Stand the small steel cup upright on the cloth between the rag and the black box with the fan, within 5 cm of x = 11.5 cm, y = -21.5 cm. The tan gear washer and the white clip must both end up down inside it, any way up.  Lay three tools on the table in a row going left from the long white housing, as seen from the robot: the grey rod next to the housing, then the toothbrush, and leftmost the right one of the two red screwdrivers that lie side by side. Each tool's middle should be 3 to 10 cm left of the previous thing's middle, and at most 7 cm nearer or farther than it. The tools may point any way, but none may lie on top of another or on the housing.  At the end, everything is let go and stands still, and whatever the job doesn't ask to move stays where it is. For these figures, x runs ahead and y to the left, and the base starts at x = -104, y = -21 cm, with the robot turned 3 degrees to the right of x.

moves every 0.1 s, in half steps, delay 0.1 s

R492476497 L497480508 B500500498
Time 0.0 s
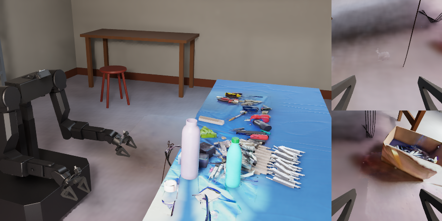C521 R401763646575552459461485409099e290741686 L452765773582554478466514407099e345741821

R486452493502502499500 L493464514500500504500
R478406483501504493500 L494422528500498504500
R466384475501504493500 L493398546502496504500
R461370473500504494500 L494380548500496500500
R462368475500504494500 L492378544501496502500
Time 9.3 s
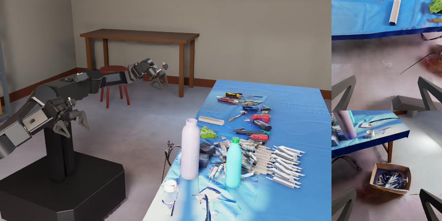C521 R414660608566553447438500422099e320666611 L503661781560577477465500406099e448652857

B520506495
B520506496
B520506496
B520506496
B520506496
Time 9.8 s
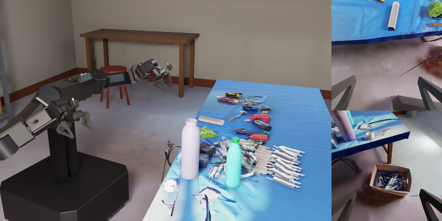C521 R418660606566553446437500423099e324666609 L509661778560577477464500407099e455652854

B520506495
B521506495
B521506496
B521506496
B520506496
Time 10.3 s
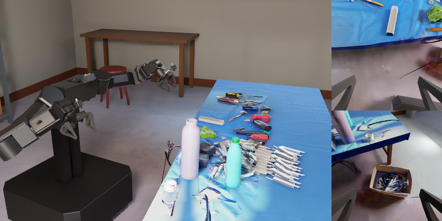C521 R422660603565553445436500423099e328666608 L515661775560577476463500407099e462652852

B520505496
B520505496
B520505496
B520506495
B520506495
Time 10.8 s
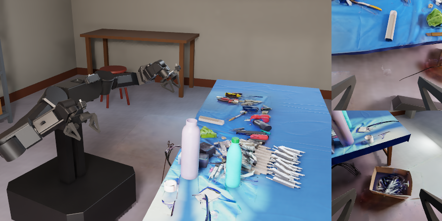C521 R427660601565553445435500424099e333666606 L521661771559577476462500407099e468652849

B520506495
B520506496
B520506496
B520506496
B520506496
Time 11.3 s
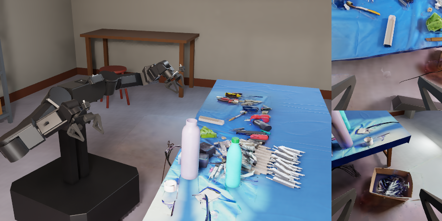C521 R431660598564553444434500425099e337666605 L527661768559577475461500408099e475652846

B520506496
B520506496
B520506496
B520505496
B520505496
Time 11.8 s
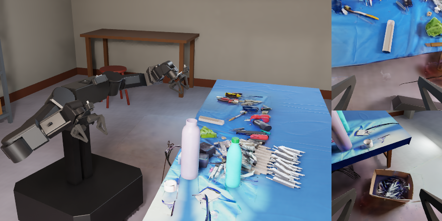C521 R435660596563553443434500425099e341666603 L533661764559577474460500408099e482652843

B520505495
B520506496
B520506495
B520506496
B521506496
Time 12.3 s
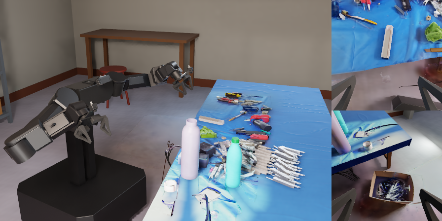C521 R439660593563553443433500426099e346666602 L539661761559577474459500409099e489652840

B521506496
B521506496
B520506495
B520506496
B520506496
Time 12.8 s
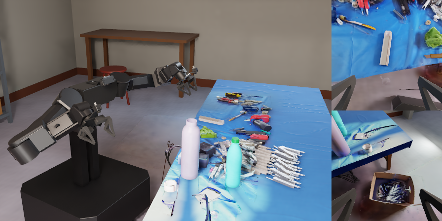C521 R444660591562553442432500427099e350666600 L545661757558577473458500409099e496652837

B520506496
B520506496
B520506495
B520506495
B520505496
